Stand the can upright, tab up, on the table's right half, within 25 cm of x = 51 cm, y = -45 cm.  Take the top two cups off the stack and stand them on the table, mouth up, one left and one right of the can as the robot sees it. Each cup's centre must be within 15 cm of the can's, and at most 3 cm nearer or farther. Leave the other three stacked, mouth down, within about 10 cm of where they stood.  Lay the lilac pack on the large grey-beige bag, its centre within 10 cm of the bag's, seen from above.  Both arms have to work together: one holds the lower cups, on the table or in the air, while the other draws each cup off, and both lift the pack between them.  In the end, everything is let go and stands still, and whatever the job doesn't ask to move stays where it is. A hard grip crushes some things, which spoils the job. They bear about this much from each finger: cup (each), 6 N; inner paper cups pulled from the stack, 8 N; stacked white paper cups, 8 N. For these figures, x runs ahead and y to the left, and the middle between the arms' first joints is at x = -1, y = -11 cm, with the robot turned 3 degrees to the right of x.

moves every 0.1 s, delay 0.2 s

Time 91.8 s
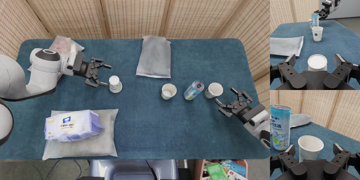C569 R613688320451527583580475555085e596566239 L474682337593534489487503401085e418578258

R496499492499500497500 L500499495496501498500
R497504493 L500499497496501498500
R498504494 L500498498497501498500
R499503495 L500498499497501499500
R499502496 L500499499497501499500
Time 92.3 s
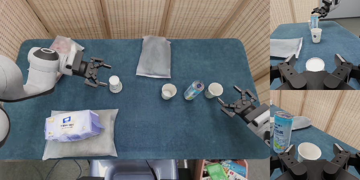C569 R612683319452527583578469555085e594561234 L474680336593534488487502401085e419575256

R499500497
R499498498 L499502499
R499497499 L499503500
R499497500 L500503501
L500503502
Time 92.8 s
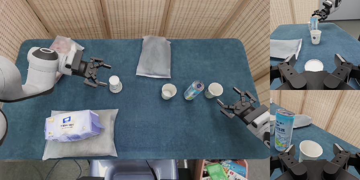C569 R612684318452528583578469555085e593561234 L474679335594533487487499401085e418575256

L500502503
L500502503
L500501503
hold
hold
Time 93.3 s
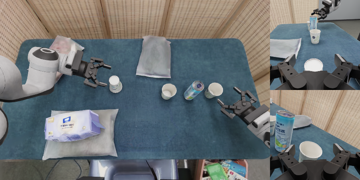C569 R612683318453528583578469555085e593561234 L474680335594533487486499401085e418576256

hold
hold
hold
hold
hold
